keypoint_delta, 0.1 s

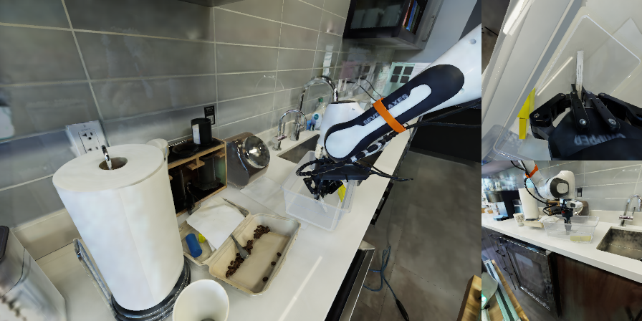R 289 450 552, 0 100 -1, -100 0 0, 11. Camera 635, 1 47 88, 100 -2 0

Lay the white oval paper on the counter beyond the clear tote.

R500498501490500502511500502
